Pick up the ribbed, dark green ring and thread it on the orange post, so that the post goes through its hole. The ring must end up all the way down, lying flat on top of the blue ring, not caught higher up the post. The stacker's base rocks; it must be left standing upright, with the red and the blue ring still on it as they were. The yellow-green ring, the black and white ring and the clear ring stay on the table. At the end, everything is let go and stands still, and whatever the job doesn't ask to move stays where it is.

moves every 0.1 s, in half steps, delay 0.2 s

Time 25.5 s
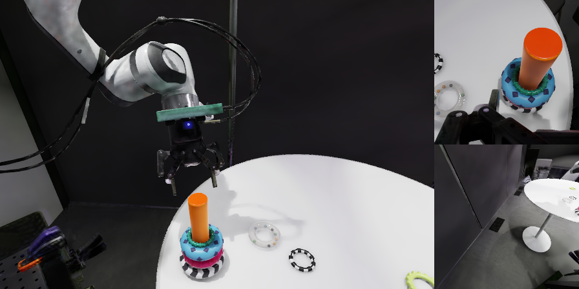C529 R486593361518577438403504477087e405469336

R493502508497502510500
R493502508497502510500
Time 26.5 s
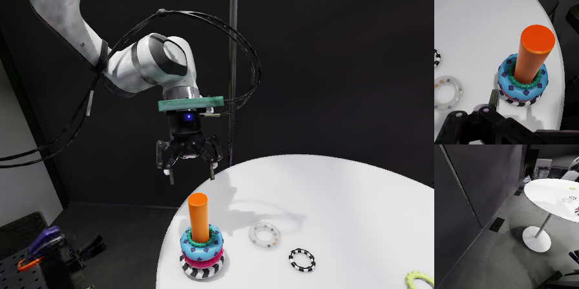C529 R485592363514577437403499477087e406470338

hold
hold
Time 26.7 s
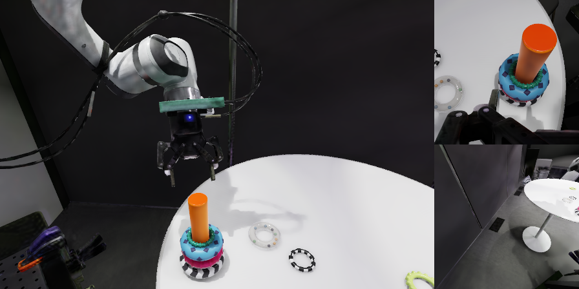C529 R485593363514576437403499478087e406470338

hold
hold
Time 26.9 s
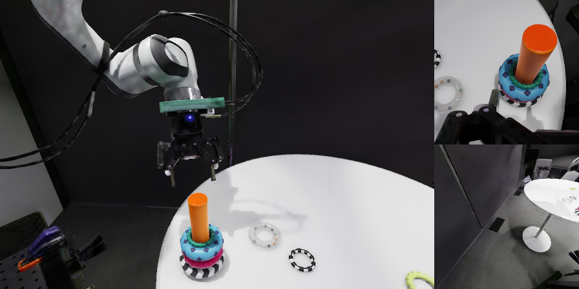C529 R486593363514576437403499478087e406470338

hold
hold
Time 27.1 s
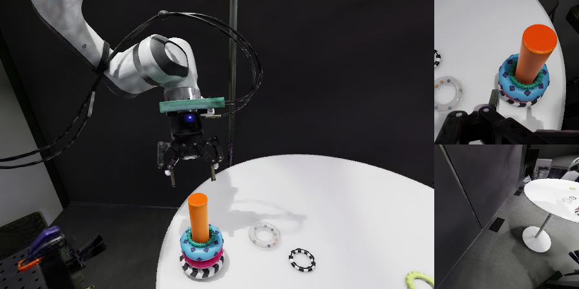C529 R486593363514576437403499478087e406470338

hold
hold
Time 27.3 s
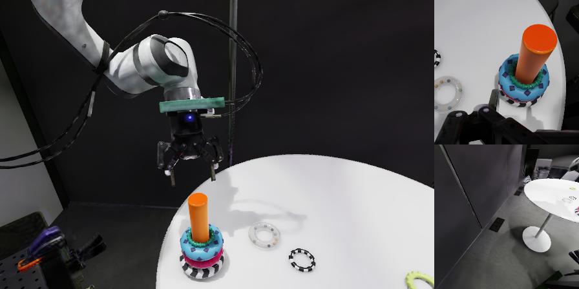C529 R486593363514576437403499478087e406470338

hold
hold
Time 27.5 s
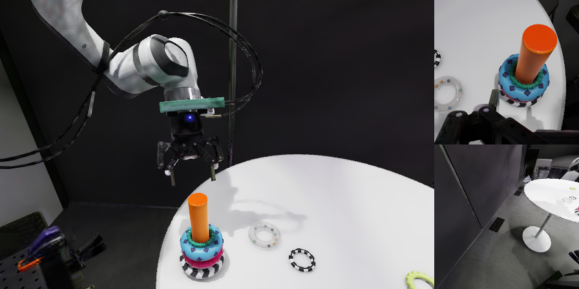C529 R486593363514576437403499478087e406470338

hold
hold
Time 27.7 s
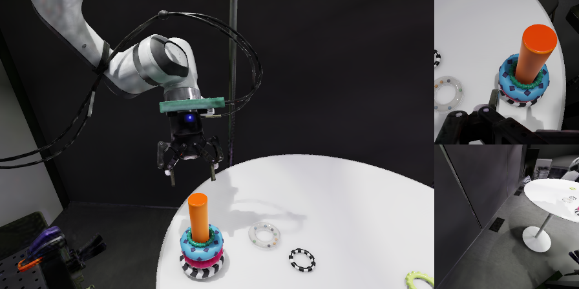C529 R486593363514576437403499478087e406470338

hold
hold
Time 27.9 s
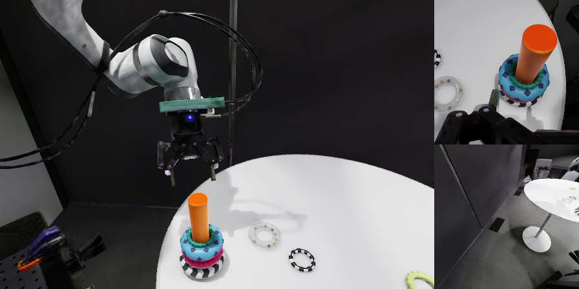C529 R486593363514577437403499478087e406470338

done
